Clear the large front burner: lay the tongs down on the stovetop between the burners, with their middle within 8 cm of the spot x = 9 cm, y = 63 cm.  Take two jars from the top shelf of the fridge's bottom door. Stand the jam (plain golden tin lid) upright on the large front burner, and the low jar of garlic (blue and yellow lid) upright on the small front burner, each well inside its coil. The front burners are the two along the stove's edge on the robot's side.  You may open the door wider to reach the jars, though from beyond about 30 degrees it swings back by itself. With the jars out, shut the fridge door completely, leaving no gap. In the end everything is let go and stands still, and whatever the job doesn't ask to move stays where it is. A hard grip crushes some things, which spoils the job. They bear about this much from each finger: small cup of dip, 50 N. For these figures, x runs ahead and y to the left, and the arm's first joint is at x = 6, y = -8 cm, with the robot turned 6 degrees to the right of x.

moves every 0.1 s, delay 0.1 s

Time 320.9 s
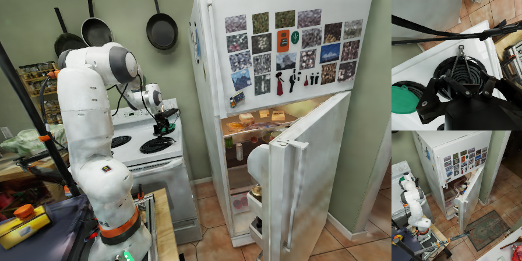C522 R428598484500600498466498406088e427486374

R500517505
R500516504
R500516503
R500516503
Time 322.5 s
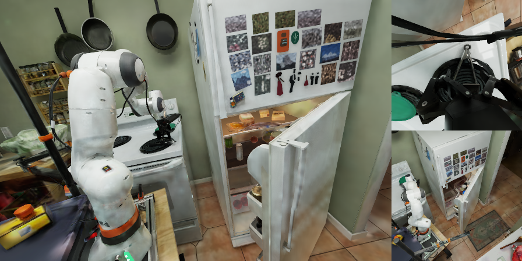C522 R428608486499600500468499405088e430489379

hold
R501498498
R501497499
R501497499
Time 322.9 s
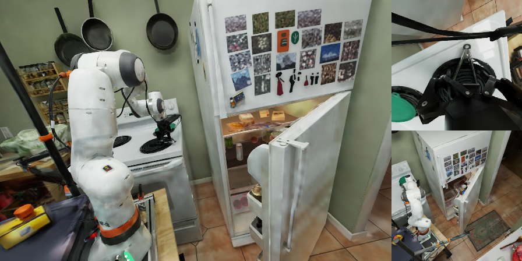C522 R428608486499600500467500406088e430489379

R500498499
hold
hold
hold
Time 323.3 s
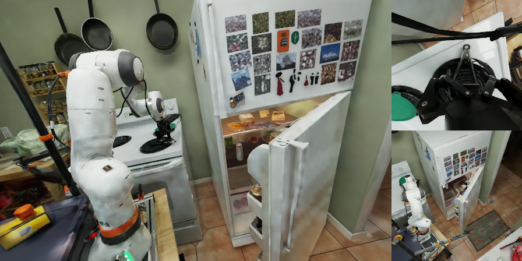C522 R428607486500600501467501406088e429488378

hold
hold
R500500500499500500460
R500500500499500500460
R500500500499500500460
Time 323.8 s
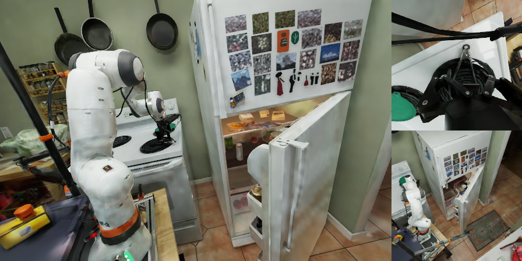C522 R428608486500600501467501406074e429488378

R500500500499500500460
R500500500499500500460
R500500500499500500460
R500500500499500500460
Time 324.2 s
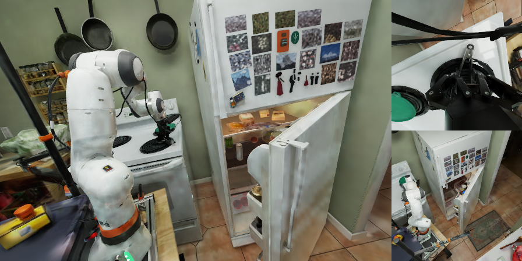C522 R428608485500600500467500406033e429488378

R500500501500500500467
R500499501500500500478
R500499502500500500481
R500499502500500500481
